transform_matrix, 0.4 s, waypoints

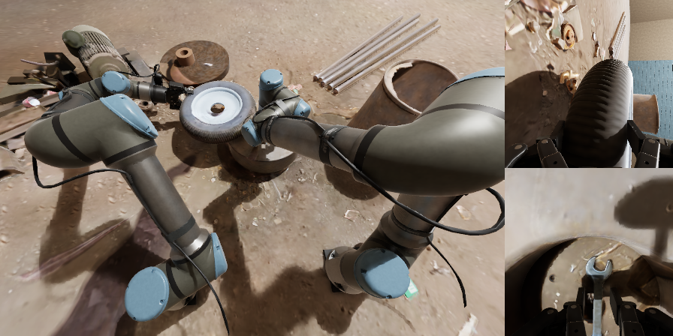R 567 -66 66, 0 0 -100, -38 93 0, 34. L 761 269 131, 8 -93 -35, 3 -35 94, 75. Camera 63 28 772, 44 -2 -90, -7 -100 -1
right matrix: -0.927 -0.375 -0.005 0.567 -0.375 0.927 0.000 -0.066 0.005 0.001 -1.000 0.066; gripper: 0.034
left matrix: 0.996 0.033 0.079 0.761 0.085 -0.348 -0.933 0.269 -0.003 0.937 -0.350 0.131; gripper: 0.075

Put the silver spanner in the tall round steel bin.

right matrix: -0.927 -0.376 -0.004 0.567 -0.376 0.927 -0.001 -0.066 0.005 0.000 -1.000 0.059
left gripper: 0.063
